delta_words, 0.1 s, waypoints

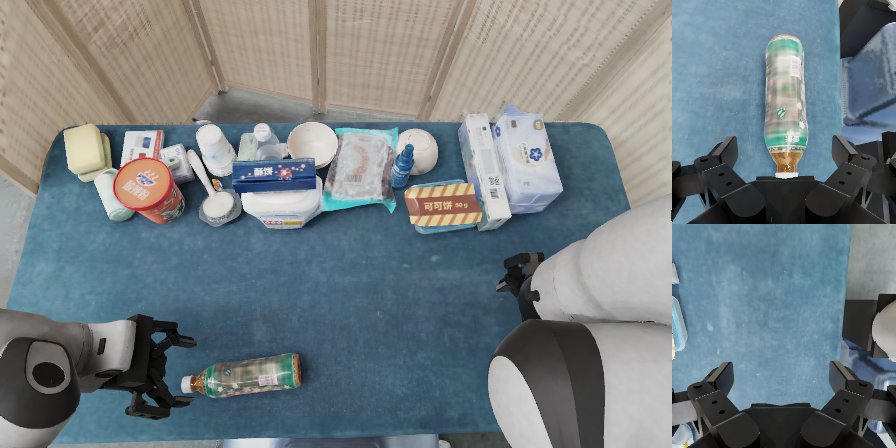R 249 544 65, 2 100 -4, 3 -4 -100, 85. L -236 725 2, 56 82 -10, 12 -20 -97, 85. Camera 841, 2 94 35, 100 -2 0

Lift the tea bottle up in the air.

L right 1 down 16 near 4 tipnear 1 tipright 2
